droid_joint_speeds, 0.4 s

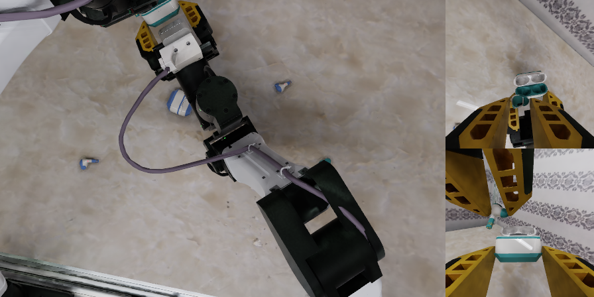R joints 43 144 88 65 3 -13, 490 135 152, 77 62 16, 59 -78 22, 59. L joints -17 119 121 -66 -4 -47, 480 173 203, 43 -4 -90, 46 -85 26, 23. Camera 154 -24 769, 23 4 -97, 19 -98 0

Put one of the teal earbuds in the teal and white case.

[0.00, 0.00, -0.01, 0.01, 0.00, 0.00, 0.80, 0.00, -0.01, -0.08, 0.08, -0.01, -0.02, 0.79]
